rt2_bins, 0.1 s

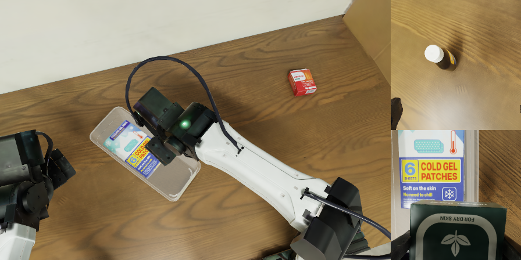R 375 13 167, 28 22 -93, 58 -82 -2, 61. L 357 316 211, 41 44 -80, 47 -85 -24, 94. Camera 154 -2 776, 35 -10 -93, -28 -96 0

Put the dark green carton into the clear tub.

0 128 132 127 128 128 129 201 129 132 127 124 127 133 1
